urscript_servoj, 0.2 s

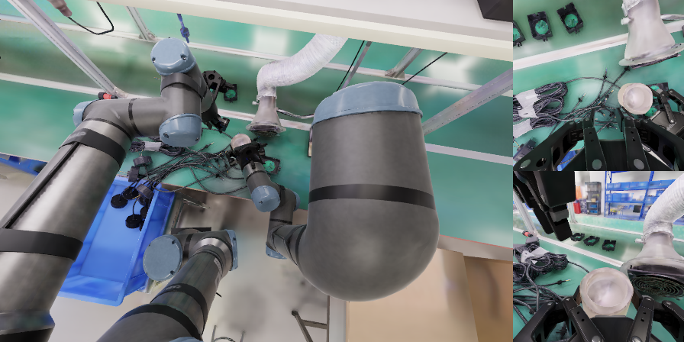R joints -10 -111 -154 37 39 41, 403 48 123, 84 28 -47, 31 -95 0, 82. L joints -87 -78 -121 -64 86 27, 423 133 215, 12 -6 -99, -41 -91 0, 40. Camera 72 2 769, 31 -2 -95, -3 -100 2
servoj([-0.1766, -1.9363, -2.6888, 0.6466, 0.6839, 0.7121]) # right
rq_move(16) # right
servoj([-1.5133, -1.3595, -2.1044, -1.1252, 1.5090, 0.4704]) # left
rq_move(138) # left

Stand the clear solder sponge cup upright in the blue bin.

servoj([-0.3295, -2.0445, -2.5780, 0.9147, 1.0110, 0.3182]) # right
rq_move(133) # right
